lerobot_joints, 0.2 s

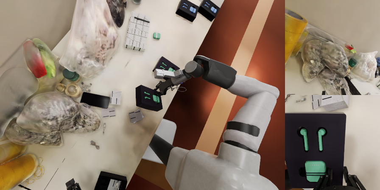R joints -70 49 53 -120 53 51 40, 231 -355 111, 34 46 -82, 27 -88 -38, 24. L joints 3 17 -12 -105 -41 48 -30, 495 191 189, 74 -62 -25, -40 -71 58, 35. Camera 409 -186 782, -15 -18 -97, -93 -31 20
{"right_j1.pos": -70.1, "right_j2.pos": 48.9, "right_j3.pos": 52.8, "right_j4.pos": -120.0, "right_j5.pos": 53.5, "right_j6.pos": 50.6, "right_j7.pos": 39.5, "right_grip.pos": 34, "left_j1.pos": 3.4, "left_j2.pos": 16.7, "left_j3.pos": -11.8, "left_j4.pos": -105.1, "left_j5.pos": -41.0, "left_j6.pos": 47.7, "left_j7.pos": -30.4, "left_grip.pos": 50}

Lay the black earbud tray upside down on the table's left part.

{"right_j1.pos": -67.4, "right_j2.pos": 48.8, "right_j3.pos": 50.1, "right_j4.pos": -120.9, "right_j5.pos": 56.0, "right_j6.pos": 50.6, "right_j7.pos": 37.7, "right_grip.pos": 0, "left_j1.pos": 3.0, "left_j2.pos": 17.2, "left_j3.pos": -12.7, "left_j4.pos": -104.0, "left_j5.pos": -43.1, "left_j6.pos": 49.2, "left_j7.pos": -32.4, "left_grip.pos": 51}
